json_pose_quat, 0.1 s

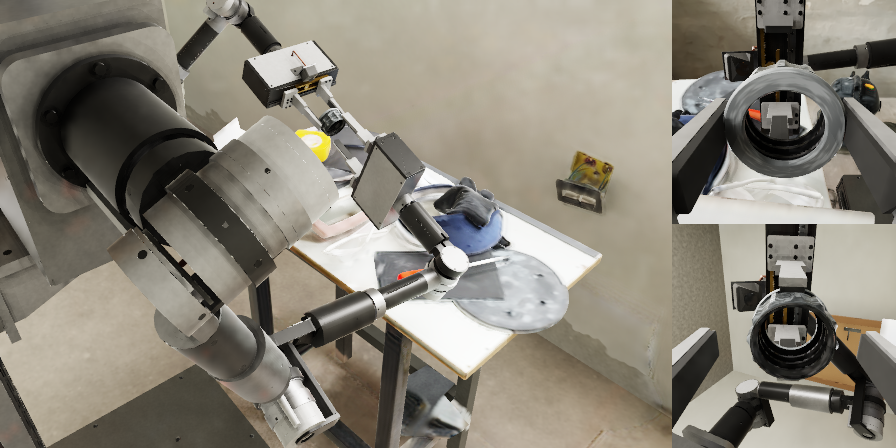R 449 12 244, 0 93 37, 0 37 -93, 61. L 446 51 257, -1 -93 -37, -100 0 1, 45. Camera -158 -720 795, 49 61 -62, 78 -63 0
{"right": {"position": [0.449, 0.012, 0.244], "rotation": [0.828, -0.560, 0.000, -0.001], "gripper": 0.061}, "left": {"position": [0.446, 0.051, 0.257], "rotation": [0.402, 0.585, -0.583, 0.395], "gripper": 0.045}}

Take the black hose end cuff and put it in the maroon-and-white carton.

{"right": {"position": [0.451, -0.034, 0.235], "rotation": [0.828, -0.561, -0.003, -0.003], "gripper": 0.082}, "left": {"position": [0.440, 0.072, 0.254], "rotation": [0.366, 0.629, -0.590, 0.352], "gripper": 0.000}}
